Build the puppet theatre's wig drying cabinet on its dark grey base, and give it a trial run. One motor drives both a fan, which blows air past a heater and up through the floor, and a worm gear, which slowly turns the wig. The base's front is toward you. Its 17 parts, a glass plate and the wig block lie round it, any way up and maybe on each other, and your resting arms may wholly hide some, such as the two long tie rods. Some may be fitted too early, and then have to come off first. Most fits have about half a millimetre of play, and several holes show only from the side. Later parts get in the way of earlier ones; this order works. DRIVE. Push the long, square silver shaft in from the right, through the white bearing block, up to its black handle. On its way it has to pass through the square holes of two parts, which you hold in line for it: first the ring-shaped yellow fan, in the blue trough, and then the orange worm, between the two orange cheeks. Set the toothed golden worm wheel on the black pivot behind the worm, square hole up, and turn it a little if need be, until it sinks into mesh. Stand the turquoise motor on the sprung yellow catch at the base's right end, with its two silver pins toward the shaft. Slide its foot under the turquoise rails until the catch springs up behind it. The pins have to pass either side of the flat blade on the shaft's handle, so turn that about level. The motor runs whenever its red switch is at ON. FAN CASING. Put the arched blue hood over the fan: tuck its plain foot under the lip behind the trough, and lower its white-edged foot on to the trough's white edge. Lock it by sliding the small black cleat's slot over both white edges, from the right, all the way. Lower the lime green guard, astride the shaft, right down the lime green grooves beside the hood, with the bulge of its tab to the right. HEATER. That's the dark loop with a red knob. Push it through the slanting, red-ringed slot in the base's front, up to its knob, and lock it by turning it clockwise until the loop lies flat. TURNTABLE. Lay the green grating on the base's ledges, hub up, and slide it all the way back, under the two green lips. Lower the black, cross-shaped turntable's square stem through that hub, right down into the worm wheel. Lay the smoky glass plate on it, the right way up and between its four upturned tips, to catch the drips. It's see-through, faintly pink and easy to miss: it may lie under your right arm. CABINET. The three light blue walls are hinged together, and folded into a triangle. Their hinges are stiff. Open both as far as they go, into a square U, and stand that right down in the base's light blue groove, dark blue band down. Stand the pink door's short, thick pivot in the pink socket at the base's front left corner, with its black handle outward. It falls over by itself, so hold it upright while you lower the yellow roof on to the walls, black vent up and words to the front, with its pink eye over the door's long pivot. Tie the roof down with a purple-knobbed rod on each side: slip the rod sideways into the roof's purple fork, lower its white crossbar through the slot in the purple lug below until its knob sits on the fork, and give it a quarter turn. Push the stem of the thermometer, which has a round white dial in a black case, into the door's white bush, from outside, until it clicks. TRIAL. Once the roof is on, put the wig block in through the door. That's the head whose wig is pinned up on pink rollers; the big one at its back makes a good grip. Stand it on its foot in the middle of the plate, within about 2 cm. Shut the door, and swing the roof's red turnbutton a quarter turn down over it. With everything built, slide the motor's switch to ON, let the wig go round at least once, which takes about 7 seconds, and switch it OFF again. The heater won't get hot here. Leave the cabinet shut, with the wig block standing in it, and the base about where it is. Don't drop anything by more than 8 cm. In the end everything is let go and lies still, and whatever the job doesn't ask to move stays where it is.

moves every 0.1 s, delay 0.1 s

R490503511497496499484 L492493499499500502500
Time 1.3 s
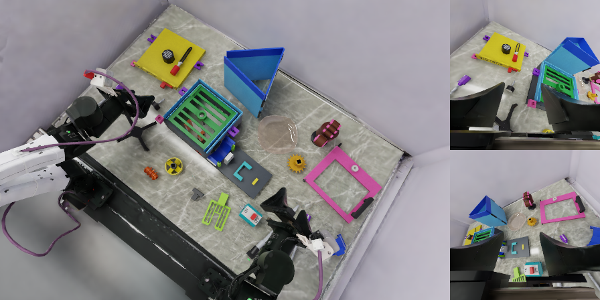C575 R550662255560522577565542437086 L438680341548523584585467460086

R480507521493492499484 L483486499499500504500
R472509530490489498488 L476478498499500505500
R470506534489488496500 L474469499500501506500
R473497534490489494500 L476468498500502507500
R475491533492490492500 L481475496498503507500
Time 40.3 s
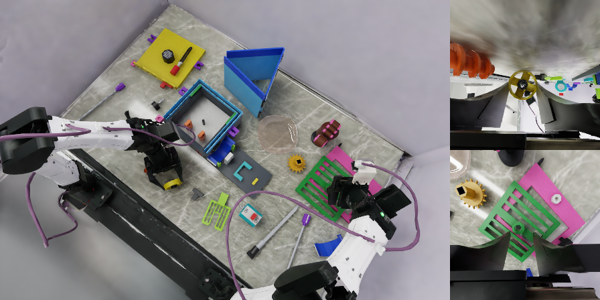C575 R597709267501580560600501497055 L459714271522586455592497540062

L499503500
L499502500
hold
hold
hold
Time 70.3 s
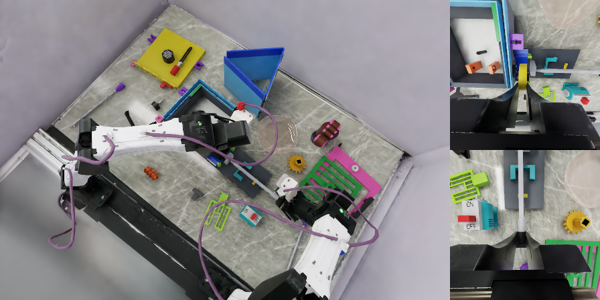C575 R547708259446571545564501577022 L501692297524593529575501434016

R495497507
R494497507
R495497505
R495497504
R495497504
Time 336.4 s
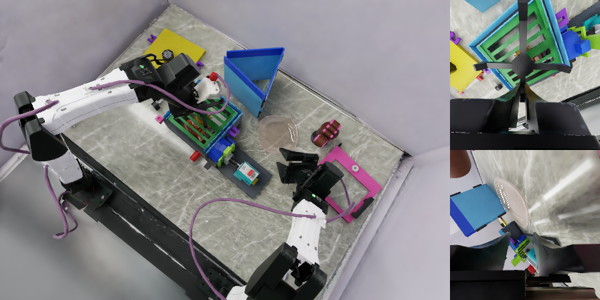C575 R554708295489567573494573432055 L475684325537592511528500404011

hold
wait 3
L500504500
L500507500
L500511500
L500513500
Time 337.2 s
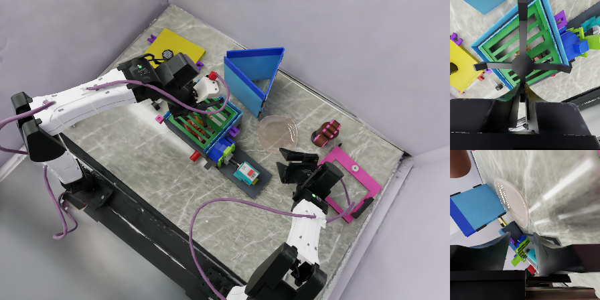C575 R554708295489567573494573432055 L475684325537592511528500404011

L501513500
L502512501
L503508501
L503506501
L502506501
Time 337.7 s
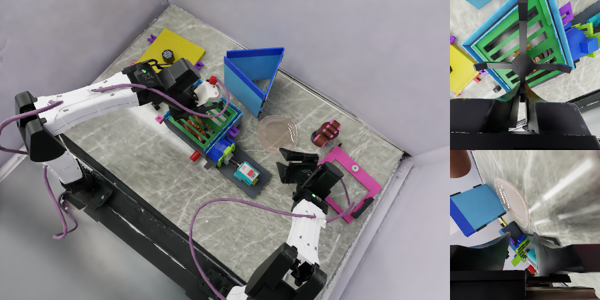C575 R554708295489567573494573432055 L474689325537592511528500404011

L502508501
L501509500
L501508500
L501509501
L501507500
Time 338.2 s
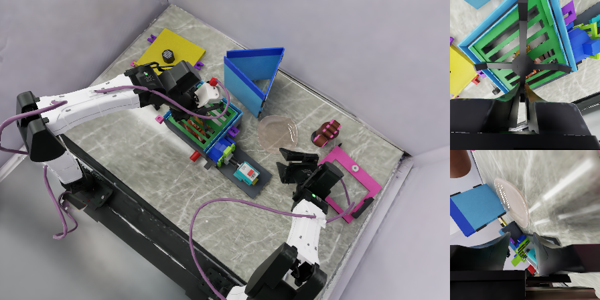C575 R554708295489567573494573432055 L475691325537592511528500404011

L501503501
hold
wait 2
L501504500
L501507500
L501508500
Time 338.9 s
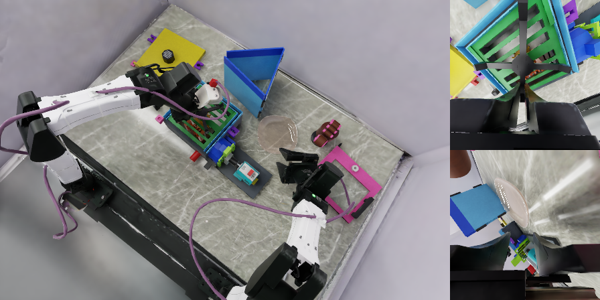C575 R554708295489567573494573432055 L475693325537592511528500404011

L501510501
L501510501
L500510501
L501508501
L501506500
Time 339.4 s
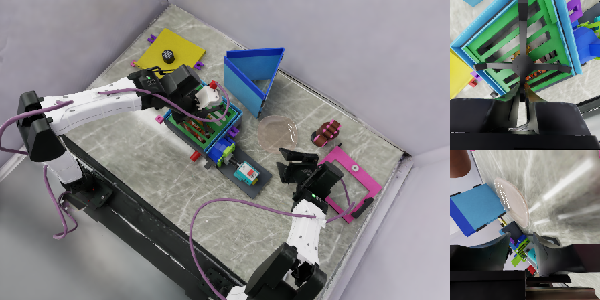C575 R554708295489567573494573432055 L475695325538592511528500404011

L501504501
L500504501
L500504501
L500504501
L501504500
L500504500
L500504500
L500504500
L500503500
R500509504500500500478 L500502500500500500525
R501518508500500501478 L500500500500500500525
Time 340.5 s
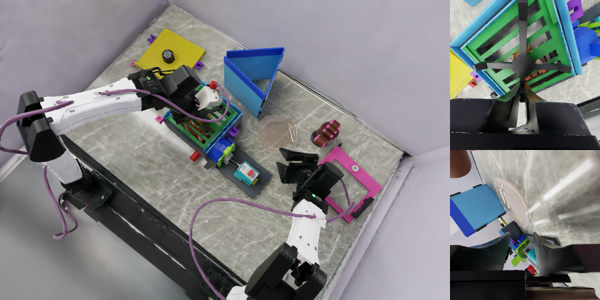C575 R554708295489567573494573432052 L475695325538592511528500404011

R502524514500500501485 L500500500500500500522
R503528517 L499499499
R502522520 L498499498
R500513523 L497500498
R497506519 L494489497
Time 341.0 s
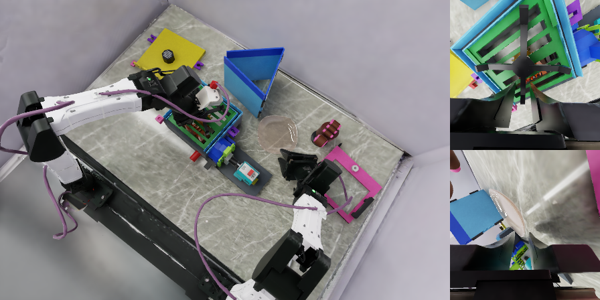C575 R557715299490567573493573432034 L476696325539591512528501404034

R495504513 L490478496
R494506505 L483465496499499501500
R495507502 L479451497500497500500
R495507502 L482454499501497498500
R495507502 L474460501502493497500
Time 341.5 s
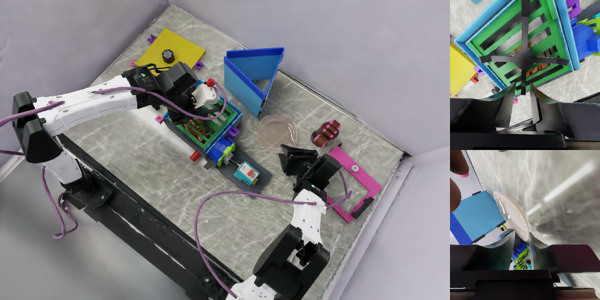C575 R557715302490567574494574433034 L472690325538592512529500404034

R495506502 L464472502502489498500
R496504502 L456479504501486499500
R498501501 L450484505501483499500
L450486506501481498500
L452489506501481498500
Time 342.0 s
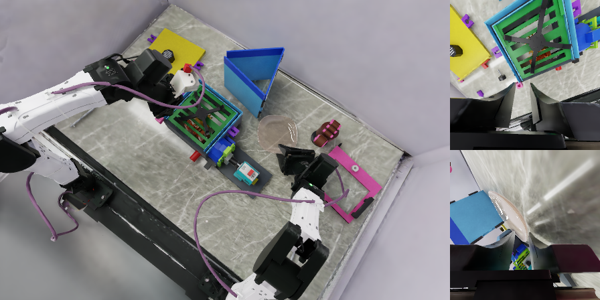C575 R555716303489567573492573432034 L460680327541589520539502408034

L454488508502481497500
L455488509503481497500
L457489509503482497500
L457489509503481496500
L457489510503481496500
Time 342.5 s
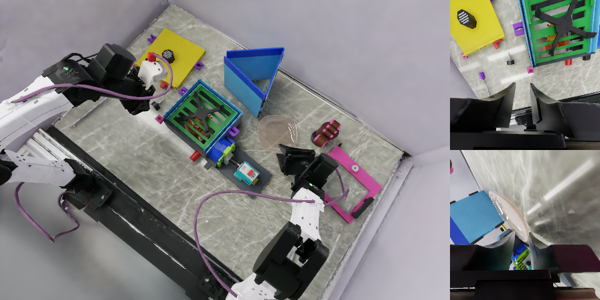C575 R555716303489567573493573432034 L442676330540587530558502418034

L459490509503482496500
L473493506502487498500
L478495505501489498500
L480497504500490499500
L478498504500490499500
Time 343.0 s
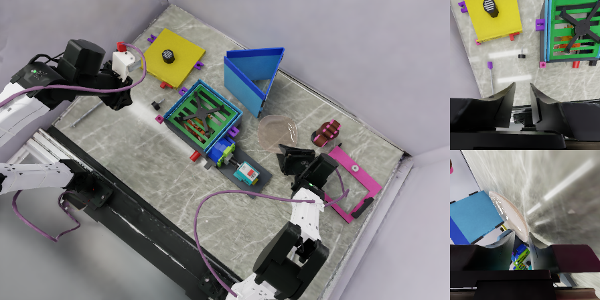C575 R555716303489567573493573432034 L430672333538584540570503429034

L479496503500490498500
L484496500500492498500
L487498499500494498500
L489500499499494499500
L490500499499495499500
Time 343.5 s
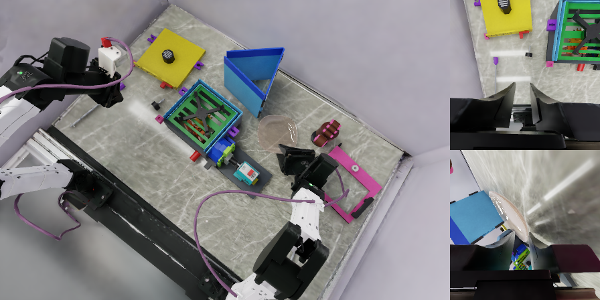C575 R555716303489567573493573432034 L423671335535582545576503435034

L491499500499495499500
L490499499499495498500
L492499499499495498500
L495500498498497499500
L499500498498498499500
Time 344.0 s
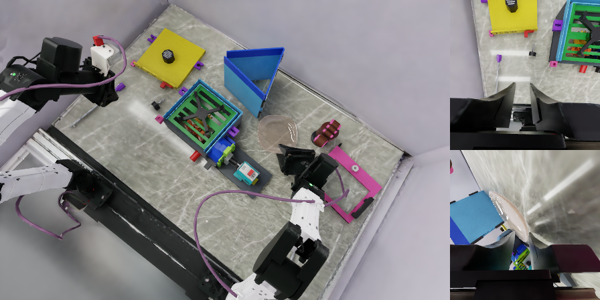C575 R555716303489567573493573432034 L420670336534581547579503439034

L500501497
L500501498498498499500
L500501497
L500501497
L500501498
L499501498
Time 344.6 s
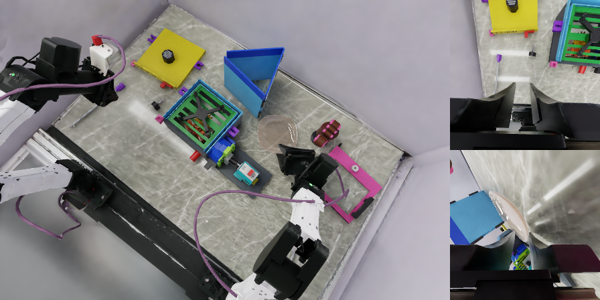C575 R555716303489567573493573432034 L420670336534581548580502440034

hold
hold
hold
hold
hold
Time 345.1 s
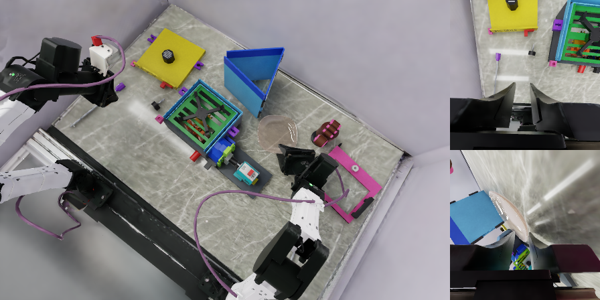C575 R555716303489567573493573432034 L419671335534582547580501440034

hold
R499502498500500500466
R499504496500499500466
R499504496500499500478
R497506495
R495508493
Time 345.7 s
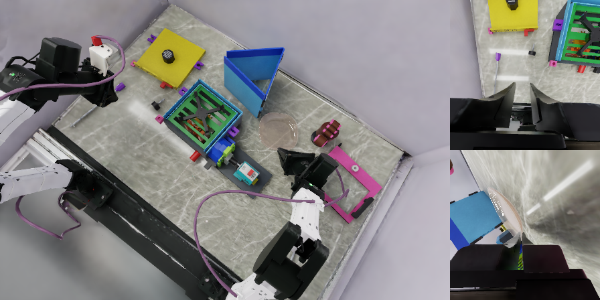C575 R556717303490568573493573432004 L419671335534582547580501440034

R495508493
R495508494
R495507494
R496506494
R496506494
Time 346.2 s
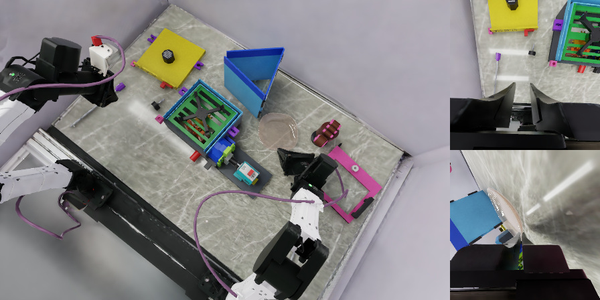C575 R556717303490567573494573432004 L419671335534582547580501440034

R495506494
R495506495
R496505496
R497503497
R497502498
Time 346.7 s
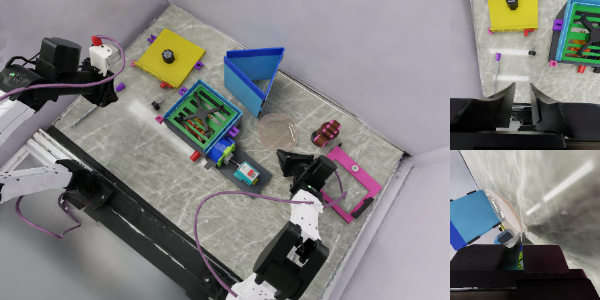C575 R555718302490567574494574432004 L419671335534582547580501440034

R497502498
R498502499
R498502499
R498502499
R498502499
R498502499
R498502499
R499502499
R499501499
R499502499
R500501499
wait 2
R499488497
R499474495
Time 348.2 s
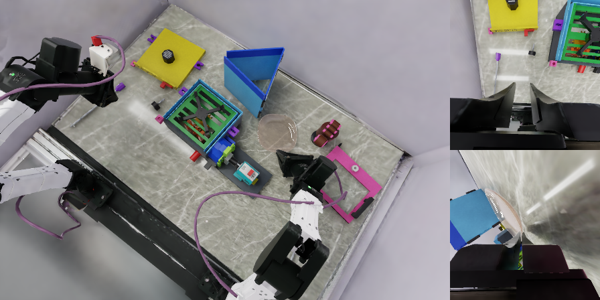C575 R555718301489567574494573432004 L419671335534582547580501440034

R498454486
R498433478
R500415474504500496497
R504424484507499494497
R503423484508499494497
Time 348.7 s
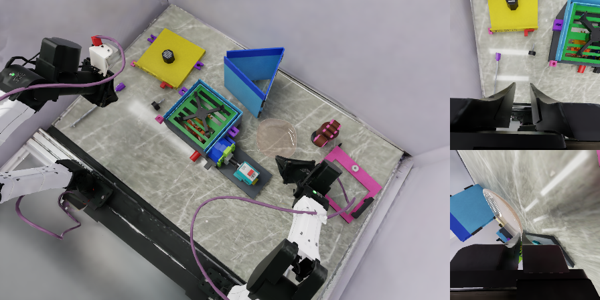C575 R552707293486571569490568428004 L419671335534582547580501440034

R492428483506496496497
R483423480505494497497
R486430488507494496497
R479436500510490495497
R471448509510487495497
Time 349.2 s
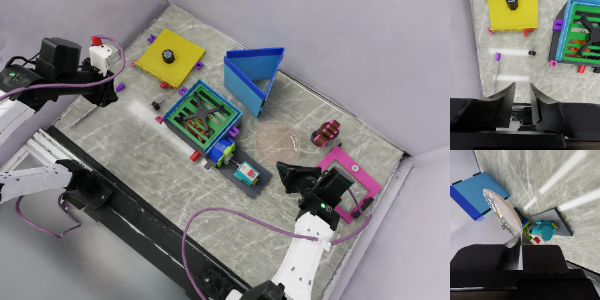C575 R548689285485572567491567426004 L419671335534582547580501440034

R461458511509485495497
R466461512509486495497
R463460516511485495497
R464460519512485494497
R460462522513484494497
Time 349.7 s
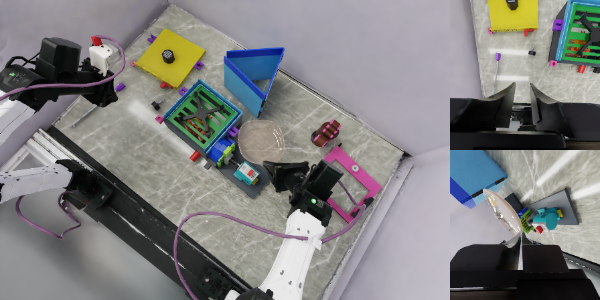C575 R536686285475573563500565424004 L419671335534582547580501440034

R466463520513486494497
R465465522513486495497
R466467523512486496497
R460468527512484496497
R467471525512486497497
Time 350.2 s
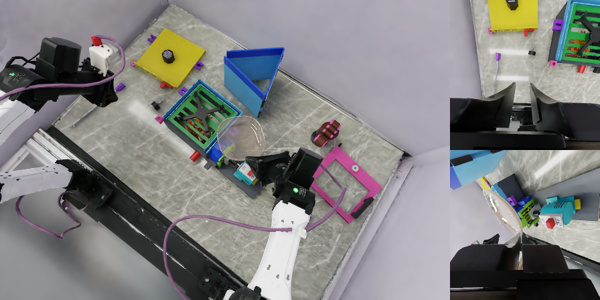C575 R522684289466573560514567427004 L419671335534582547580501440034

R468479529510487498497
R470484532509488498497
R467485539509487498497
R471483534510488498497
R474483536510489498497
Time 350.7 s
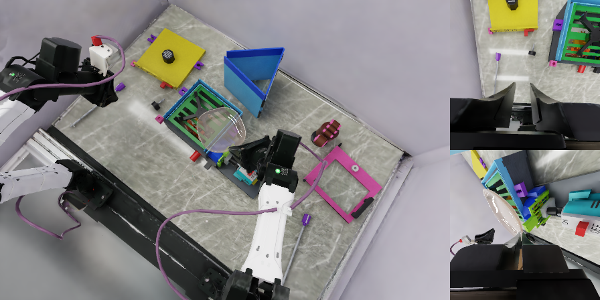C575 R509684297457572554525567430004 L419671335534582547580501440034

R479484536510490498497
R480484539510491499497
R479484536510491499497
R482483527509492499497
R485481524509493499497
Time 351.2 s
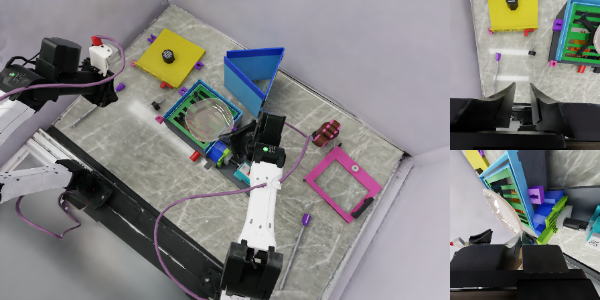C575 R502687307453572550532567433004 L419671335534582547580501440034

R488479522510494500497
R488479521510495500497
R488480520510495500497
R488480519509495500497
R488479520510495500497
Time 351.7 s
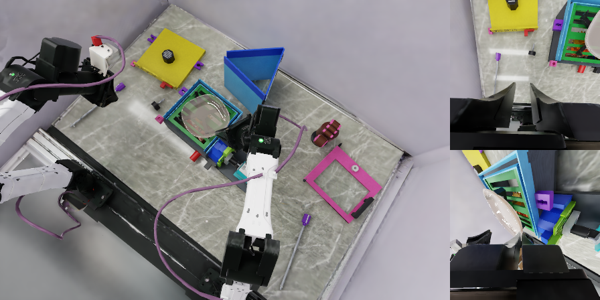C575 R499688311451573549535567434004 L419671335534582547580501440034

R488478520510495500497
R489478518510495500497
R491478516509495500497
R492478513509496500497
R493478511509496501497
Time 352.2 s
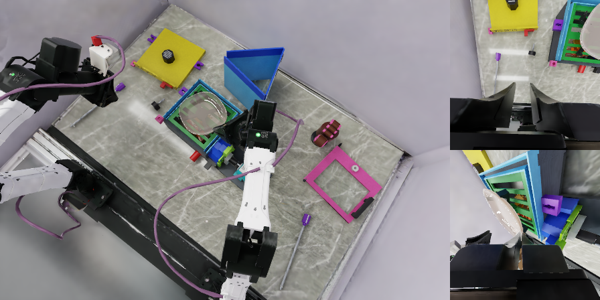C575 R498689314450573548536567436004 L419671335534582547580501440034

R493478510509497501497
R493478510509497501497
R494479510509497500497
R495482509508498500497
R497487507506499500497
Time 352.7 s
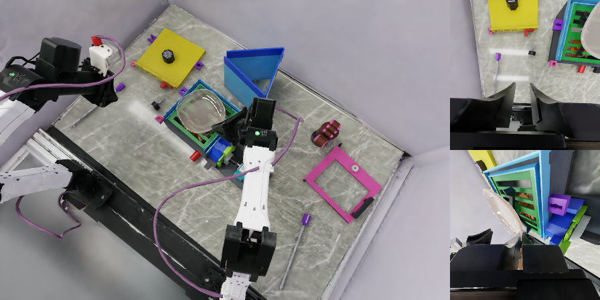C575 R497687315449571548537569438004 L419671335534582547580501440034

R500492505504500500497
R502494503
R502495502
R502495501
R502496500
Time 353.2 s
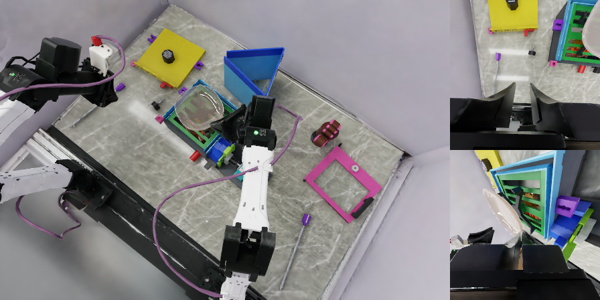C575 R496684317448569551538572441004 L419671335534582547580501440034

R502496500
R501496500
R501497500
R501497500
R501497500
R501497500
R501497500
R501497500
R501497500
R501497500
R501498500
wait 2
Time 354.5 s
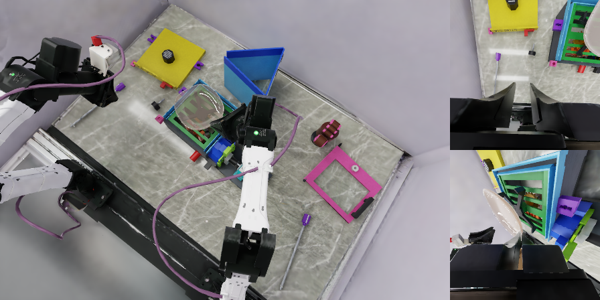C575 R496683317448568552538572442004 L419671335534582547580501440034

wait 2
R501505498500502498497
R502509497499504496497
R503513497499505495497
R503518495498506495497
R501520496497504496497
R500523497497503497497
